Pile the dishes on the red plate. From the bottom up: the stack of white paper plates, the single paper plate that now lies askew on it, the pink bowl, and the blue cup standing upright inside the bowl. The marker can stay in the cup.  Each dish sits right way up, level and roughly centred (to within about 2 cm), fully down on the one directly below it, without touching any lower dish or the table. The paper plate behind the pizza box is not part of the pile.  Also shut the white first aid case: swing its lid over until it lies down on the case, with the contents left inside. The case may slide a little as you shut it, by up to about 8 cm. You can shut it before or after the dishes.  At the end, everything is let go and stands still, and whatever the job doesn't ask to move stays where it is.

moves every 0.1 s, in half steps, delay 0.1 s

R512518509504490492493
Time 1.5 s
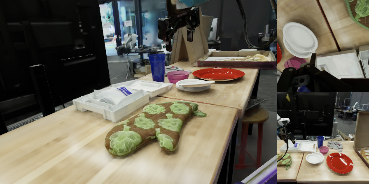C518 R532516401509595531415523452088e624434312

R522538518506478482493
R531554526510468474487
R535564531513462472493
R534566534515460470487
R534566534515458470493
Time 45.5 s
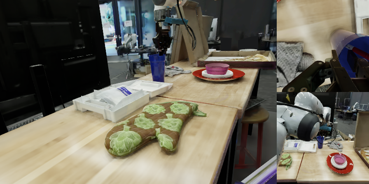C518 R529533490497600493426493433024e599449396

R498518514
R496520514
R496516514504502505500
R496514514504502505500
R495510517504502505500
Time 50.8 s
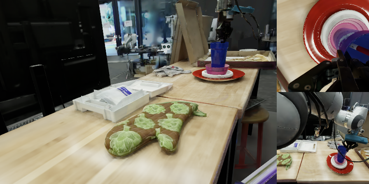C518 R611527494498600495420495441005e619436379

R498508494501496507495
R498506494501496507495
R498506497502496506495
R496500495502496506495
R496500495502496506495
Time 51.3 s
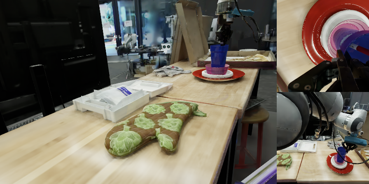C518 R611530493497600495420495441005e619436379

R496500495502496506495
R496500495502496506495
R496500495502496506495
R496500495502496506495
R498500494502498506495
R498500494502498506495
R498498494502498506519
R498498494501498504519
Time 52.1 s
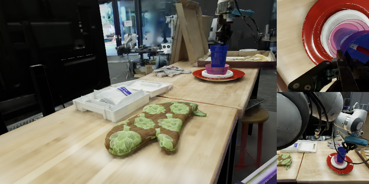C518 R611530493497600495420495440006e619436379

R498498494501498504519
R498494494499498506508
R499488496
R499488496
R499488496
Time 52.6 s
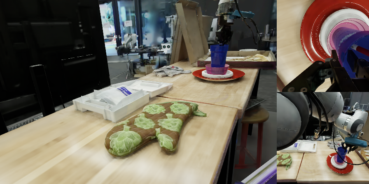C518 R610531493494600496421493440024e619436379

R499492496
R498496494
R498500494
R498502494
R498502494
R499500496
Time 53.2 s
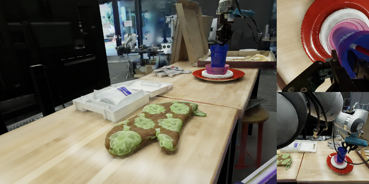C518 R611530493494600496421493439024e619436378

hold
hold
hold
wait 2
R500454503
R501410504
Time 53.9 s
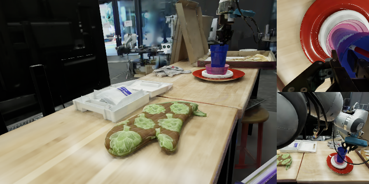C518 R611529492494600495421492439024e619436378

R466392502495498507500
R432394500491496515500
R408430499486496521505
R402464501485494522505
R404488504483496524500
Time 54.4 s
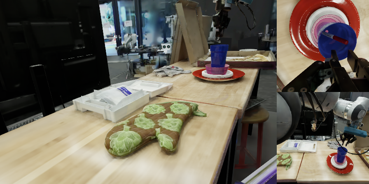C518 R601512489488599490423484438027e617435376

R405500509482496522500
R405504511482498522500
R403502513482500522500
R403506513480500523505
R402510511480500523505
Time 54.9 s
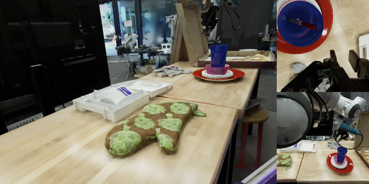C518 R582510486474594479430467437030e617438381

R403516513480500523500
R405526511482502522500
R406534510480502520500
R408540509482502519500
R411548509481502518505
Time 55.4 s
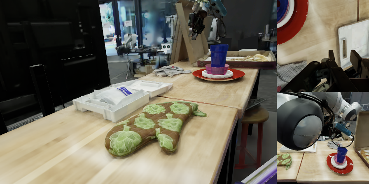C518 R564513484461587469439450439034e616442389

R415554511482502516505
R417560512484502515500
R420568515484504515500
R421574516487504516500
R422578521487506516500
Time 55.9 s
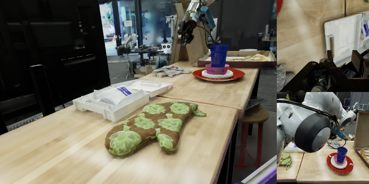C518 R549521481453578458447437442039e615448396

R422580521488504514500
R420580522490504516500
R420580522490504516500
R419582520490502516505
R422582521490502516505
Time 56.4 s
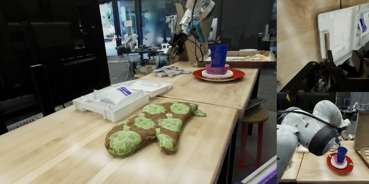C518 R536533479446569451455428448040e614456404

R425580521491502517500
R442564523494504512500
R450558524496504511500
R456550525496504508500
R457546523498504507500
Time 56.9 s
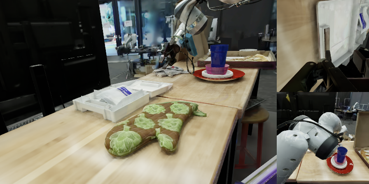C518 R525544478442560446462421452044e612465410

R460544524498504507500
R463542521499504506500
R469540522498504504500
R473538521
R473536521500504503500
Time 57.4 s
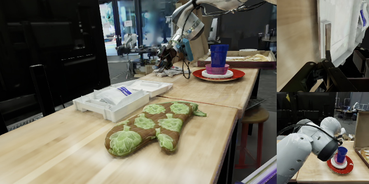C518 R520547478440557444466418454044e611469413

R475536520
R475536520500504503500
R479532519
R483530521
R488526520
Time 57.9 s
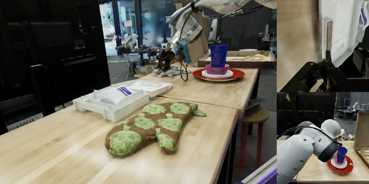C518 R518550478439555443468417455044e610472415

R488524520
R489522519
R489522519
R491522515
R493518511
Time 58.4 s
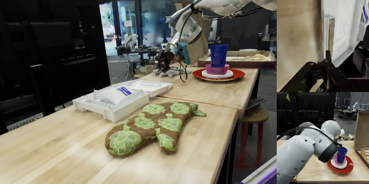C518 R517551479438555444468417455044e610474415

R498512507
R501504504
R504500502
R506498501
R504500499
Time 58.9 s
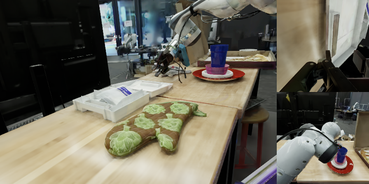C518 R516553481437554445468417455044e609476416

R505500496
R505500496
R503500495
R505498496
R505498496
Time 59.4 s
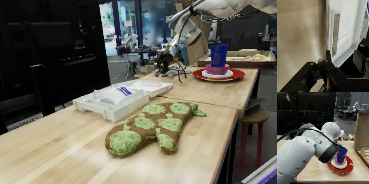C518 R516553481437555445467417455044e609476416

R505498496
R505498496
R505500496
R503500495
R503502495
R503502495
R503502495
R503500495
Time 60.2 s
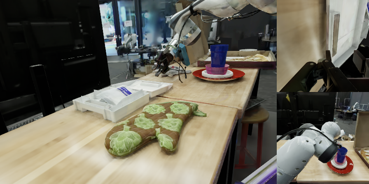C518 R516553481438555445466417455044e609475416

R501500494
R502498496
R502498496
hold
hold
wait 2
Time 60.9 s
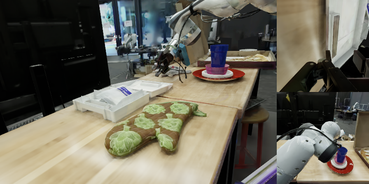C518 R516553480438556445466417455044e609475416

hold
R495516494
R490534485
R484544480
R478550479
R474542483
R470532485505502503500
R469518486507502505500
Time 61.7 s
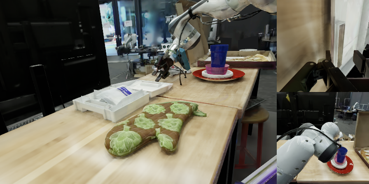C518 R515559475439555442465417457044e609475416

R467508488507502505500
R467502488507502505500
R467498488507504505500
R470494491508504507500
R472490494506504508500
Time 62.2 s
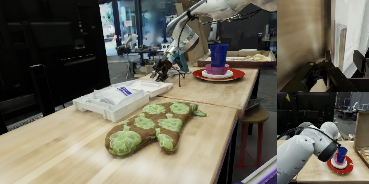C518 R513561471440555442465417457044e609474415

R475482497506504508500
R473474498503504508500
R476450501505504506500
R475430504505504506500
R473402498514504499500
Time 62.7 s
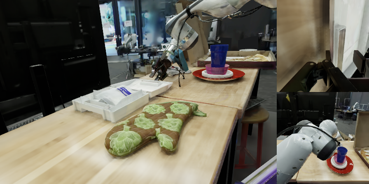C518 R512559470441557443464418455044e608470413

R471382489522506493500
R466366473530506484500
R461360460538506478500
R453366443543504471500
R447376430548504467500
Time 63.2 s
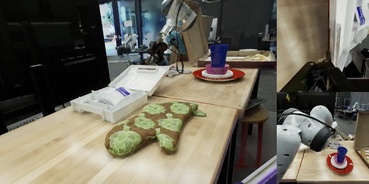C518 R507537468445569452459428444044e606456402

R436392415550504466500
R430404408550504466500
R432428411545502470500
R436448418541502475500
R440462430535502480500
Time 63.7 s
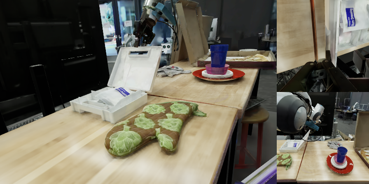C518 R497516452463589474446457427044e600438380

R455480456526502487500
R451486457524502489500
R444488452527502489500
R431488442529502488500
R436488448524500491500
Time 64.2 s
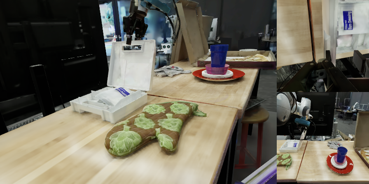C518 R490512441476597490441478422044e597434369

R433492444524500491500
R433498444525500490500
R426502438529500488500
R419512429533500487500
R415522424533498487500
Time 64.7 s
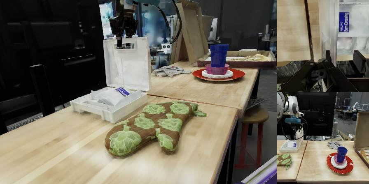C518 R483512430488599507440498420044e594433364

R420526431529498488500
R422540437526498487500
R425548440525498483500
R428550447523498484500
R424554445522498483500
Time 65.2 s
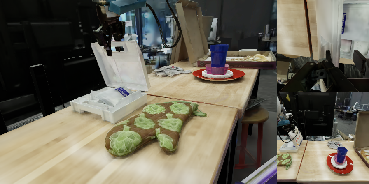C518 R474517418501596529442524423044e588435363

R424566448522500483500
R431566458518500484500
R432578459516500485500
R433590464518500484500
R438592467516502485500
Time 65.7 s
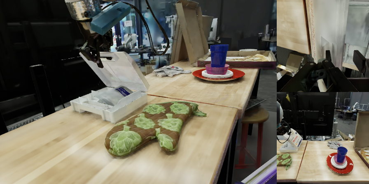C518 R467524408511588546446545428044e577440365

R438600467516502482500
R441602467518502481500
R446582474514502486500
R449580474508502491500
R451578477503502495500
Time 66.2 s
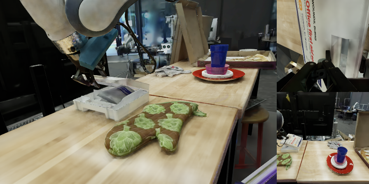C518 R462539403522578558453560436045e563450365

R455574482
R458576482
R457572481492500503500
R457570478491500505500
R448566467489500506500
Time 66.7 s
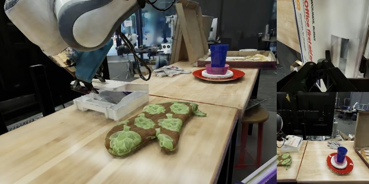C518 R461543402525574563455566440045e558454364

R440560456488500507500
R430540440488500507500
R419520426486500508500
R422486424486500508500
R433456431487500506500
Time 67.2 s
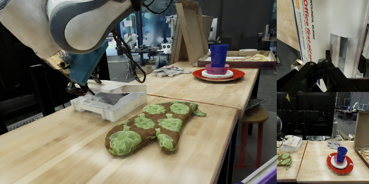C518 R457543398524574563454566440044e556456363

R456462451488502501500
R469482464486502498500
R479508470485500497500
R483522475485500497500
R485528474486498496500
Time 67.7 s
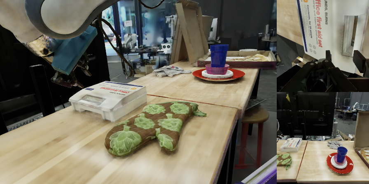C518 R451534394522574563452565441044e553458360

R485528474486498496500
R485522478488498497500
R486512486492500499500
R491502492
R495496497
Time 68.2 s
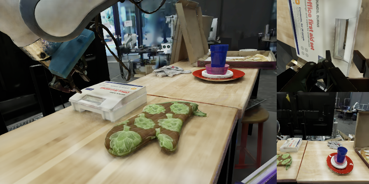C518 R450538391523577559453562437044e552460360

R499494498
R500496500
hold
hold
hold
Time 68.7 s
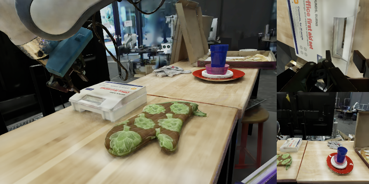C518 R449538390523578558453561437044e551461360

hold
hold
hold
hold
hold
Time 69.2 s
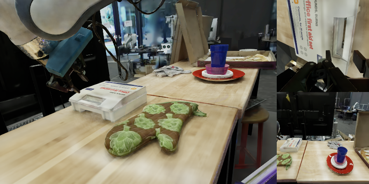C518 R449538390523578558453561437044e551461360

hold
hold
hold
hold
hold
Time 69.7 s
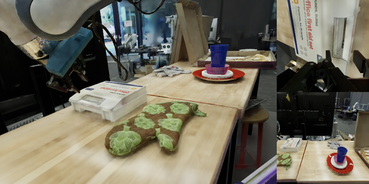C518 R449538390523578558453561437044e551461360

done
